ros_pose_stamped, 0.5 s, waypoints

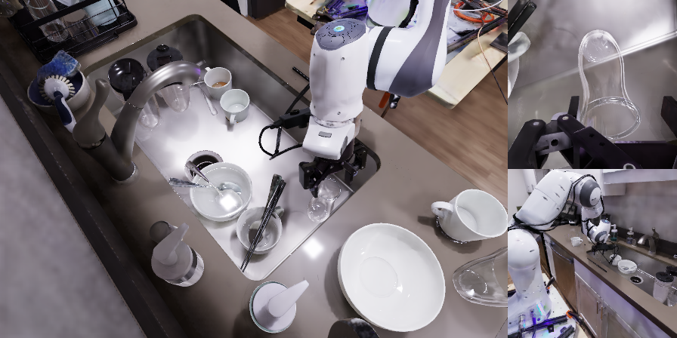R 605 275 -42, 9 33 -94, -92 39 5, 80. Camera 903 339 536, -31 -34 -89, -74 67 0
pose: {position: {x: 0.6049, y: 0.2748, z: -0.0417}, orientation: {x: -0.541, y: 0.823, z: 0.117, w: 0.130}}
gripper: {position: 0.0803}

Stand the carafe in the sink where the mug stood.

pose: {position: {x: 0.6174, y: 0.2791, z: -0.0513}, orientation: {x: -0.542, y: 0.823, z: 0.106, w: 0.134}}
gripper: {position: 0.0402}
